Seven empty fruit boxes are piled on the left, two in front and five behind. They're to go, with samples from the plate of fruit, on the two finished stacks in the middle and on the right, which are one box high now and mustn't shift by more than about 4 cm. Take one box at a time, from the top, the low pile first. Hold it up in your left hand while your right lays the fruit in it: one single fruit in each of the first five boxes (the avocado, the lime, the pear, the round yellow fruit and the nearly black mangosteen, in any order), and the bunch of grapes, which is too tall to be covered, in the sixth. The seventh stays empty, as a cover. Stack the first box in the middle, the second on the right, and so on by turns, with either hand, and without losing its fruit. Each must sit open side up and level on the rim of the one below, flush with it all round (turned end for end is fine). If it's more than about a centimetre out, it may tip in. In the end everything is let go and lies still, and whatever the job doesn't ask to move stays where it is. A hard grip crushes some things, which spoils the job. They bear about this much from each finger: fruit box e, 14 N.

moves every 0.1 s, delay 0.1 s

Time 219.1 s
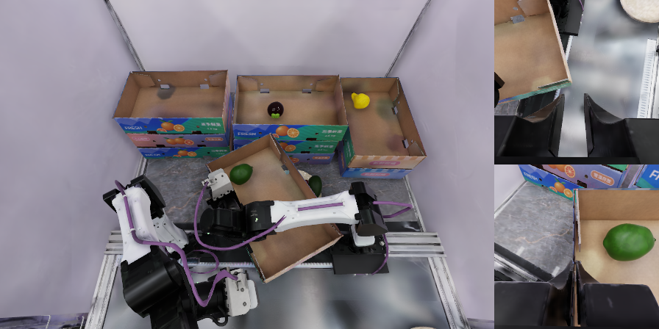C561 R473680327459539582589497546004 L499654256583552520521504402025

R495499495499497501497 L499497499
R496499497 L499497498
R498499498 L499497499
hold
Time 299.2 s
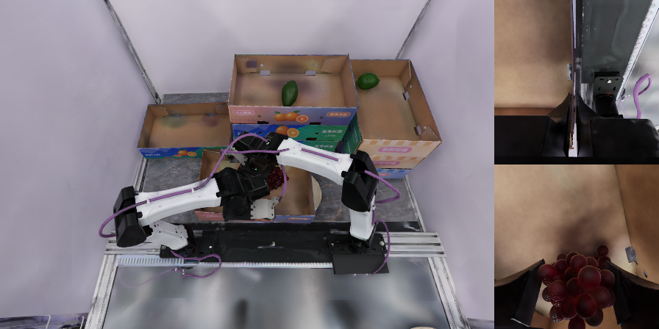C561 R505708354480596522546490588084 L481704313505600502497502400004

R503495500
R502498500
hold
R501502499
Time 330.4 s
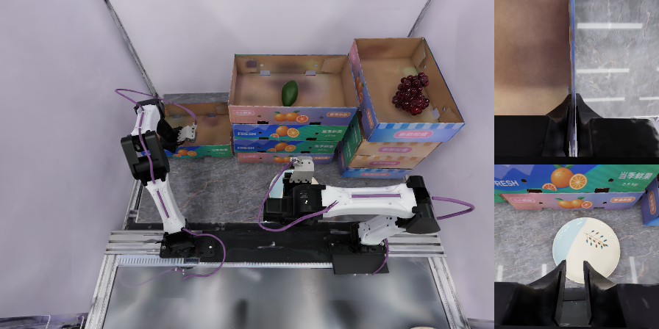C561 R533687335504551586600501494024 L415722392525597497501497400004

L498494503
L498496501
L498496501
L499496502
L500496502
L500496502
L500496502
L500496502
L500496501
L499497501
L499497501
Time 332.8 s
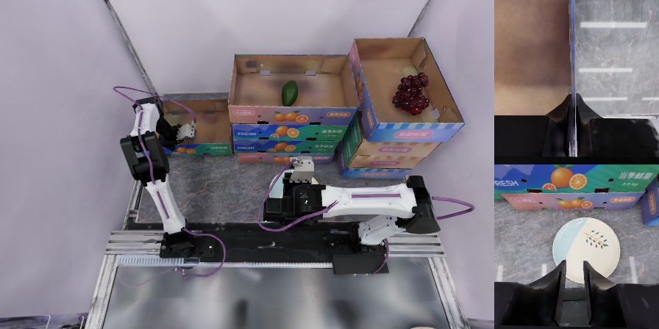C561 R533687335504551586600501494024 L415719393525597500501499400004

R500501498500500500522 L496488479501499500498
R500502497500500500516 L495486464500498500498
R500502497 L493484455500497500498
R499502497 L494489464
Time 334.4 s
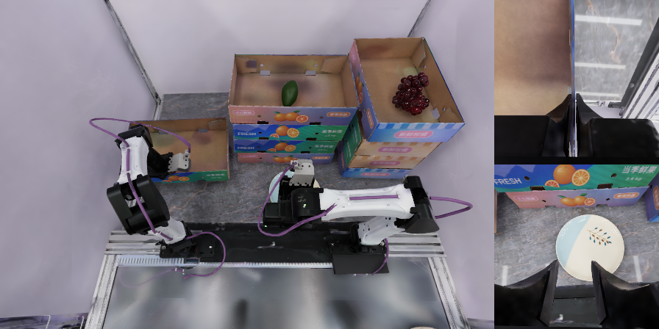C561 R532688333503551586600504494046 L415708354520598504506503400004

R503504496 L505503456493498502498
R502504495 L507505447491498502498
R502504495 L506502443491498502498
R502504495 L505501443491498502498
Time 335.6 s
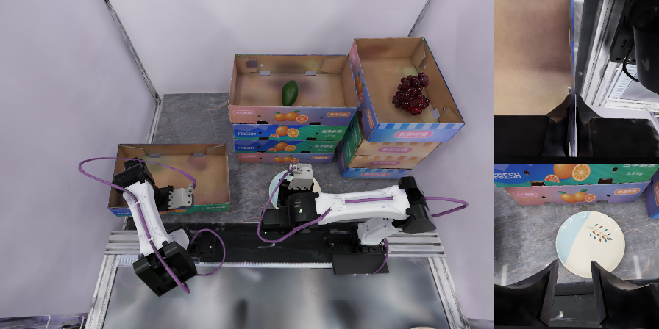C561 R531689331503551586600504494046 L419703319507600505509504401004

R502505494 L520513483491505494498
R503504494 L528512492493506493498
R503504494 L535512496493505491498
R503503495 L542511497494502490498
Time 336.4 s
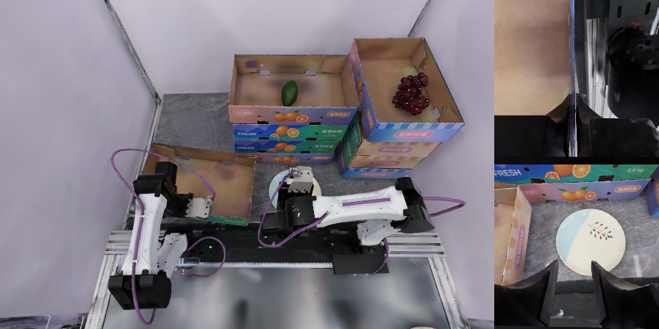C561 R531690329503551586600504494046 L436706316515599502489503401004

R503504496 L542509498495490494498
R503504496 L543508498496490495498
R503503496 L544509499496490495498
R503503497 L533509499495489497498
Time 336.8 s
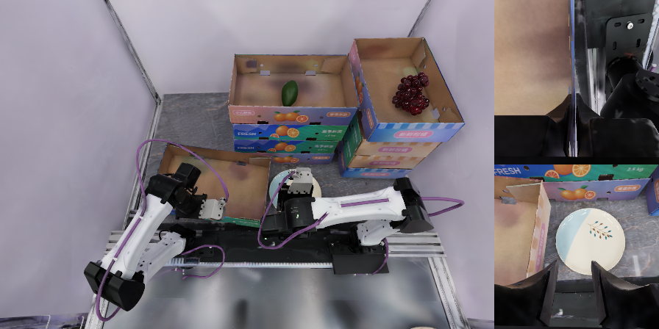C561 R531690329503550586600504494046 L449707316520598502486505401004

R503503497 L530508500495488498498
R503503497 L527508501496489498498
R503504497 L528507500497492499498
R502504497 L524506502498493499498
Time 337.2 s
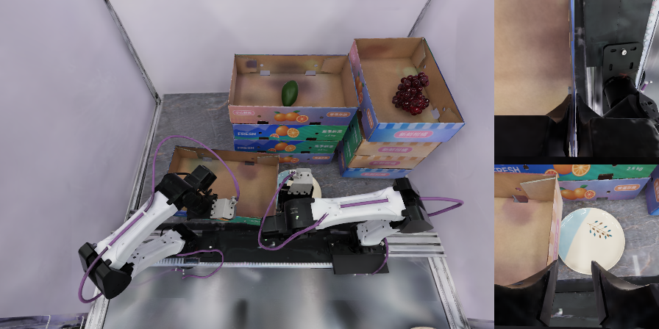C561 R531690328503550586600504494046 L457707315523597501489503401004

R502503498 L520505503498493500498
R502503499 L517504504499493500498
R502503499 L516503504499494500498
R502503499 L515502505500495500498
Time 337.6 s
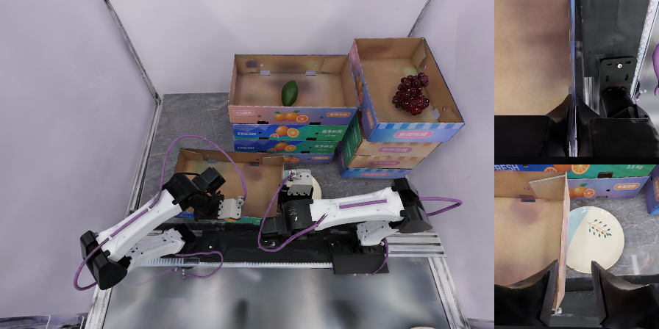C561 R531691328504551586600503494046 L463708314525597499491502400004

R502503499 L514501506501496501498
R502504500 L515501506501496500498
R502504500 L515500506501496500498
R502504500 L513499507501496500498
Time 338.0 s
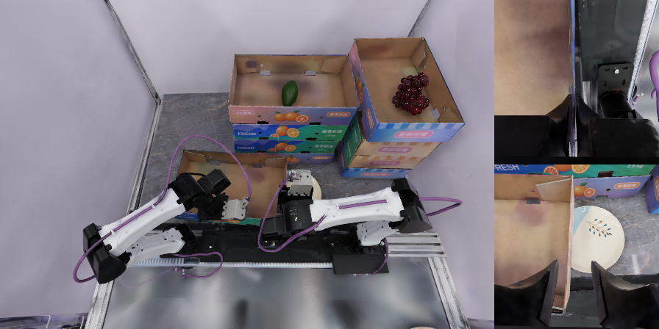C561 R531691328504551586600503494046 L465709314524597498491500400004

R502503500 L510499508502496500498
R501502500 L508498508502496500498
L507498508502497500498
L507498508502497500498
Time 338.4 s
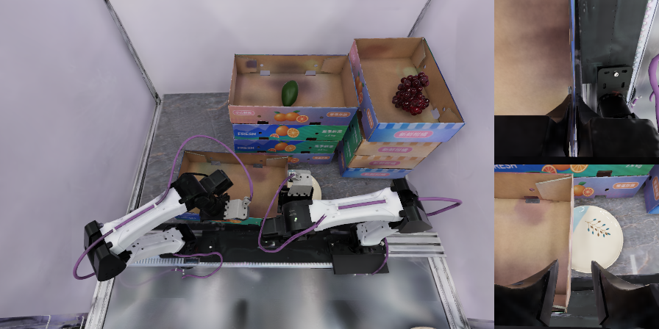C561 R532692328504551586600502494046 L467709314524597498492500400004

L507498508502497500498
L506498507
L504499504
L502500502
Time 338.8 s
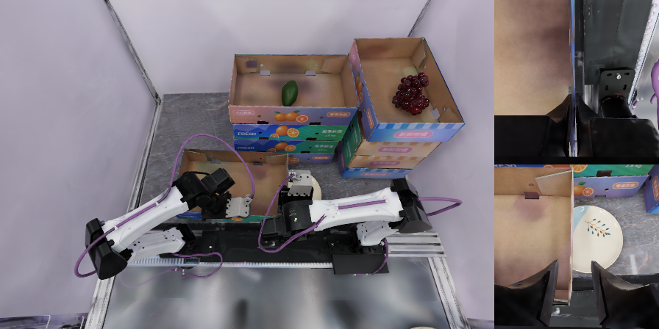C561 R532692328504551586600501494046 L468709315524597500494501400004

hold
hold
hold
hold
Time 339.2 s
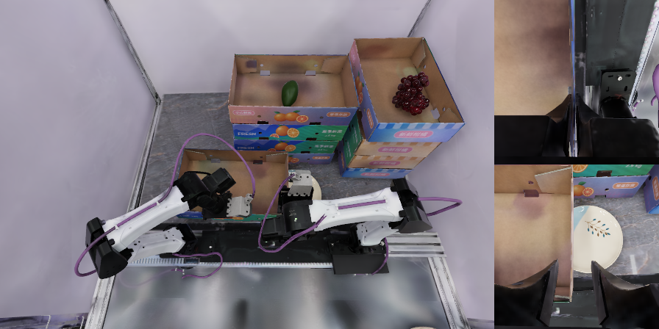C561 R532692328504551586600501494046 L468709316524597501495502400004

hold
R499511503
R499520505
R498520505
R496518506501500501500
R494515507
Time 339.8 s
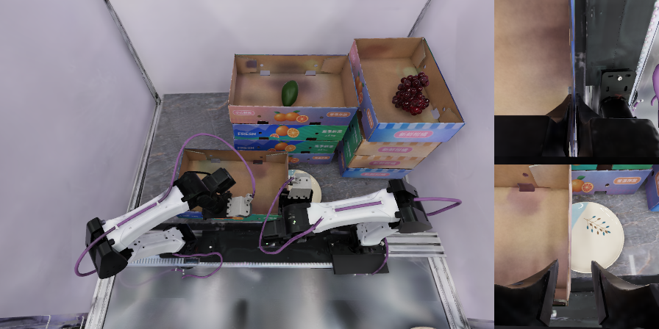C561 R533697327505551586600500494046 L468709316524597501495502400004

R496515508
R497513509
R497509509
R497505508502500501500
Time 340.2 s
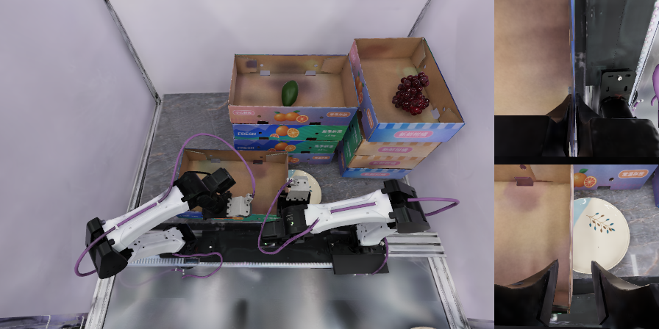C561 R532703328504551586600501494046 L468709316524597501495502400004

R498505508
R498505508
R499506508
R499504508
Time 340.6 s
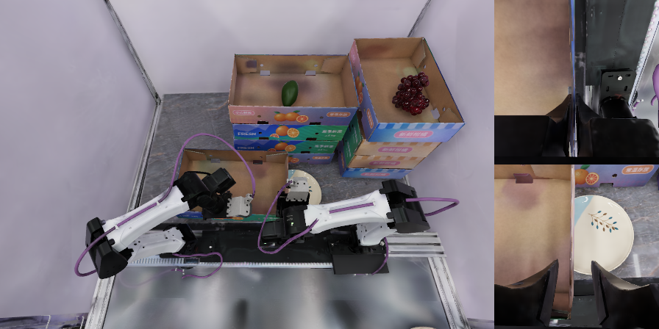C561 R531705329503551586600503495046 L468709316524597501495502400004

R500502508503500498500
R500500508503500498500
R501499507503500498500
R502498507503500498500 L502499500
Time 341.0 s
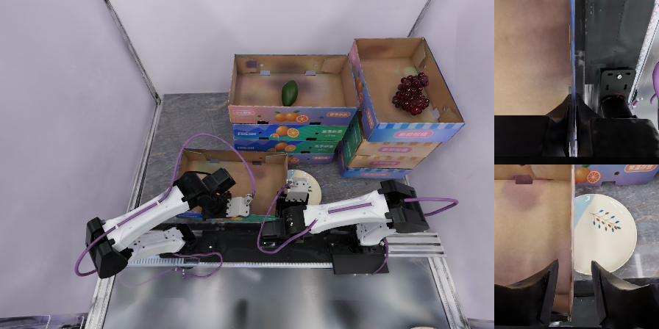C561 R531706329503551586600504495046 L468709315523597500495502400004

R502498507503500498460 L502499501
R501498506503500498460 L502499500
R501498505502499498467
R502498503
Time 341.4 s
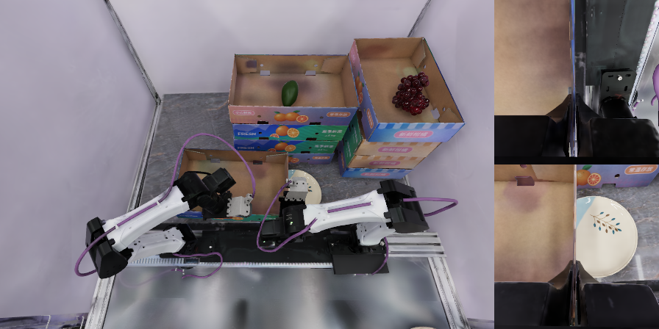C561 R530707330503550586600504494004 L468709316524597501495502400004

R502498503
R503498502
R503498501
R503498501
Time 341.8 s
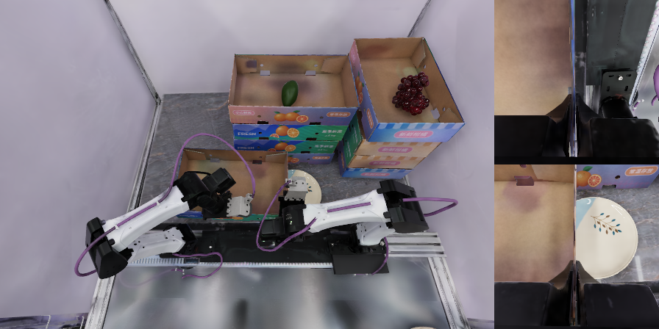C561 R530706330503550587600504495004 L468709316524597501495502400004

R503499501
R503499501
R503499500
R503500500
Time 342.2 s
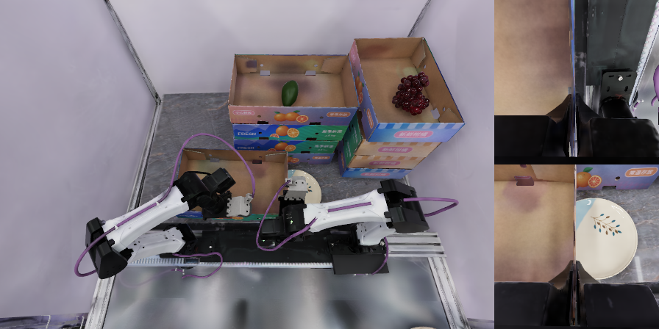C561 R530706331503550587600503495004 L468709316524597501496503400004

R503500500
R503500500
R503500500
R502500500
R502500500
R502500499
R502500499
R502500499 L499497499499501500540
R502500500 L499495499499501500540
L499480500499500501536
R489499499500502509497 L497469501500499502505
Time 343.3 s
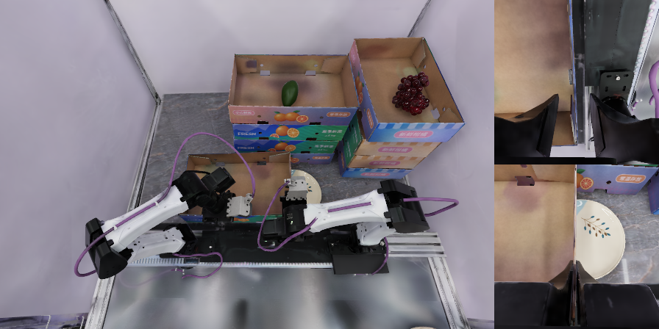C561 R534706331506549587600493497004 L469707315526596500494501400042

R484498499500503512497 L496464502501499503500
R485498499500503512497 L491464502501499504500
R487498499500502511497 L485467502500498507500
R489498499500501509497 L484472503500498507500
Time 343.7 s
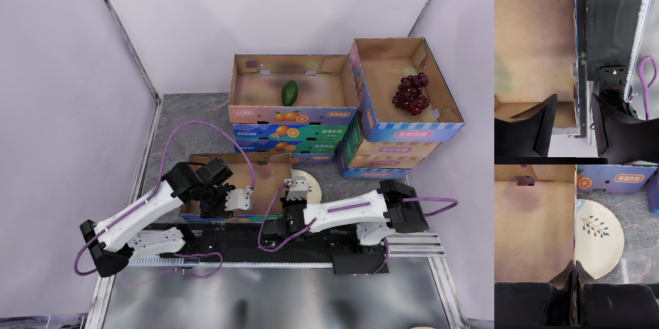C561 R534706331506549587600495496004 L471693316530595502493504400046

R502496498498500507497 L478475510503497507500
R516495496497499506497 L471479516506496507500
R531494497497495505497 L465480523510494507500
R543496497497492503497 L462481528513495507500
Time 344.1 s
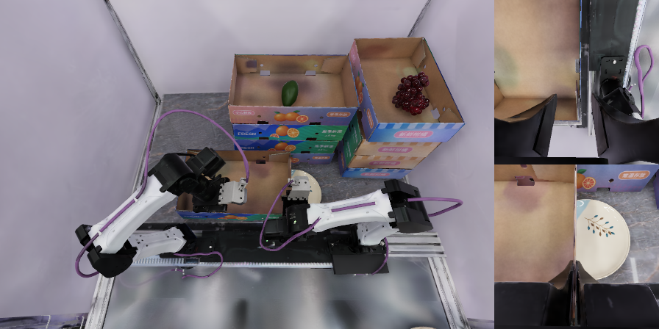C561 R535706331503549587600502496004 L467683318530595505495507400046

R544496497497489500497 L458484531515494507500
R541495498497487498497 L456485533515494507500
R525499498497490497497 L467492524511496507500
R520496498497490495497 L468493524510497506500
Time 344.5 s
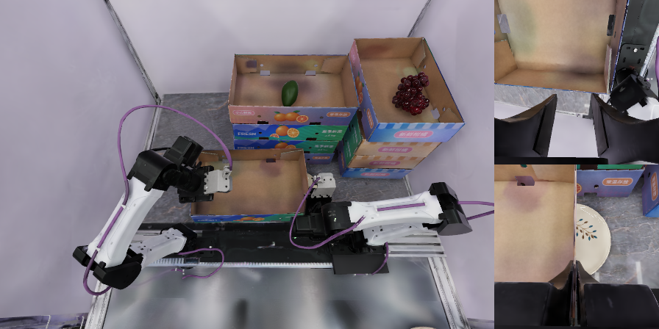C561 R549702331493549587600507504004 L456677326529594520504519402046

R516493497497489494497 L467493525510497506500
R513497496496490494497 L470494522509495505500
R512490497496489496497 L472493522508495503490
R511485498497487495497 L474494523507495500490
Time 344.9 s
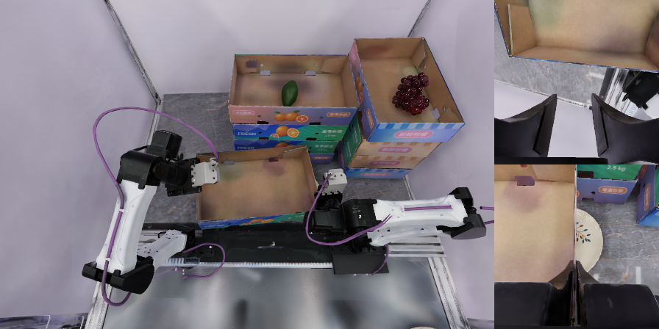C561 R553698332487549586599507511004 L448674331525593529510527404046

R507477499497486493497 L465493529507491498493
R501468499497485495497 L462493532507490498500
R495473498497487497497 L475497526506496499500
R492470497497488497497 L476497527505496497500
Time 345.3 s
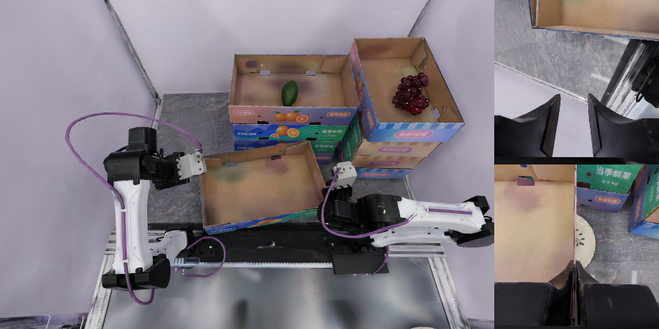C561 R558689333481549585598505519004 L437671337523589539522534409036

R491468496496488498497 L473496528505494496500
R490472496496490499497 L474495525504493497500
R490467497497490500497 L473493526504492496500
R491468497497489498497 L473492526503491495500
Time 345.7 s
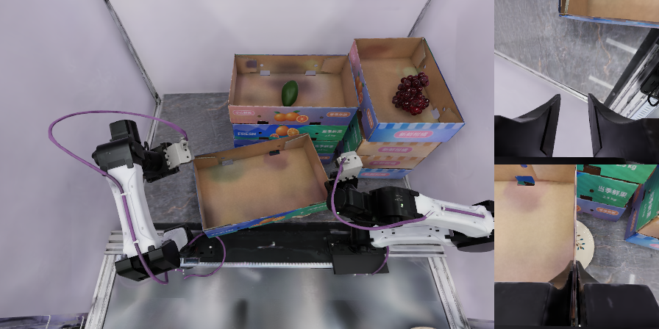C561 R558679334477549584597504524004 L430669343525587542530535411036

R491473497496490498497 L475493522502491495500
R489467497496490500497 L474495522501490494500
R489466496496490499497 L476495521500490493500
R488468496497490499497 L477494519500489494500
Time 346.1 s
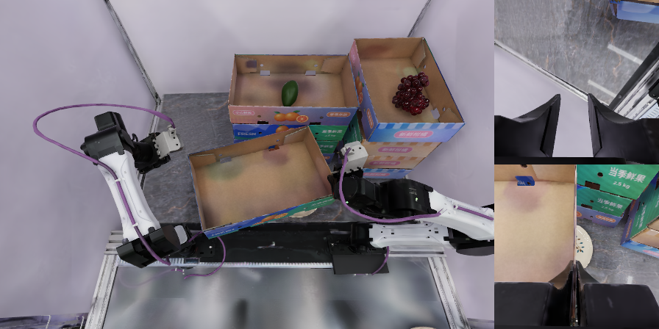C561 R558669335474549583596503528004 L423666350526584547539536415036

R487465496497490500497 L480495517498488493500
R489464496497490500497 L485497515497487492500
R490463496497491500497 L486497513497486492500
R488460496497491501497 L488499511496485491500
